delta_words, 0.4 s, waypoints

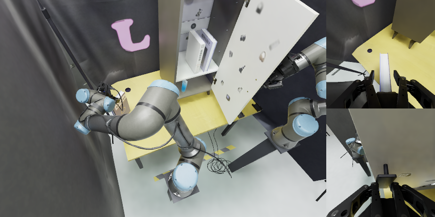R 522 651 571, -69 71 -13, -19 0 98, 31. L -334 895 666, 28 78 56, 89 0 -45, 62. Camera 1173, 0 84 54, 100 0 0

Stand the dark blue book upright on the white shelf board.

R right 0 tipaway 0 close 31 L right 3 down 31 away 2 tipaway 1 tipright 1 open 1
